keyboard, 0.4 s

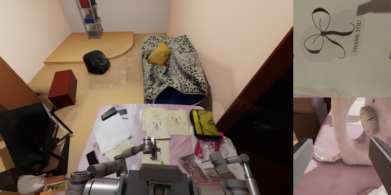R 463 1108 272, -94 33 -10, -10 0 99, 46. L 77 1121 372, 25 97 1, 3 0 -100, 80. Camera 1238, 0 74 68, 100 0 0

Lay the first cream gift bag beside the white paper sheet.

L> d6 f1 s7 e1
